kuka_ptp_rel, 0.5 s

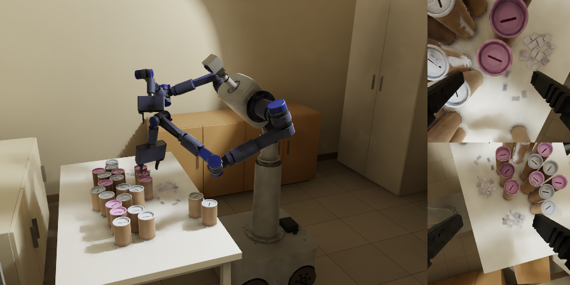R joints 22 65 53 -96 77 108 -19, 636 -176 323, 11 40 -91, 97 -25 1, 82. L joints -22 93 -43 -68 -53 101 18, 715 129 170, 10 -27 -96, -95 -32 -1, 81. Base. Camera 990 1879 949, -31 -89 -34, -94 33 0

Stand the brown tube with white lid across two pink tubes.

R: GRIP(82.0)
L: PTP_REL {A1 1.97, A2 -3.18, A3 0.05, A4 -4.16, A5 -0.02, A6 -0.48, A7 -3.61}
L: GRIP(82.0)
